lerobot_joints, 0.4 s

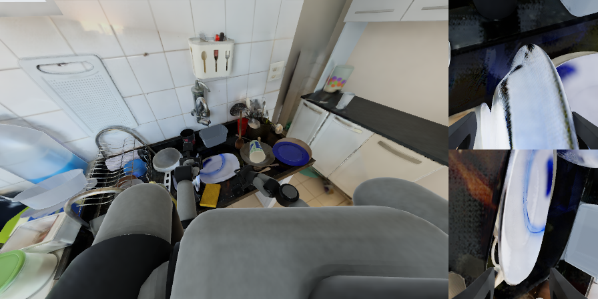R joints 26 37 -23 -136 -84 -12 -37, 417 8 62, 59 55 -59, 40 43 81, 39. L joints 26 3 6 -136 -6 58 -7, 509 248 65, 77 8 -63, 11 -99 1, 66. Torso joints 709. Base. Camera 62 59 609, 70 2 -72, -1 -100 -4
{"right_j1.pos": 26.4, "right_j2.pos": 37.5, "right_j3.pos": -23.4, "right_j4.pos": -136.4, "right_j5.pos": -83.7, "right_j6.pos": -12.0, "right_j7.pos": -37.4, "right_grip.pos": 43, "left_j1.pos": 26.4, "left_j2.pos": 2.7, "left_j3.pos": 6.4, "left_j4.pos": -135.6, "left_j5.pos": -5.6, "left_j6.pos": 58.2, "left_j7.pos": -7.1, "left_grip.pos": 73, "t1.pos": 709.2, "forward.pos": 0.0, "left.pos": 0.0, "turn_left.pos": 0.0}

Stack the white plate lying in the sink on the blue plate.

{"right_j1.pos": 25.9, "right_j2.pos": 37.5, "right_j3.pos": -24.8, "right_j4.pos": -136.0, "right_j5.pos": -83.3, "right_j6.pos": -10.5, "right_j7.pos": -38.0, "right_grip.pos": 44, "left_j1.pos": 26.4, "left_j2.pos": 2.7, "left_j3.pos": 6.4, "left_j4.pos": -135.6, "left_j5.pos": -5.6, "left_j6.pos": 58.2, "left_j7.pos": -7.1, "left_grip.pos": 73, "t1.pos": 709.2, "forward.pos": 0.0, "left.pos": 0.0, "turn_left.pos": 0.0}
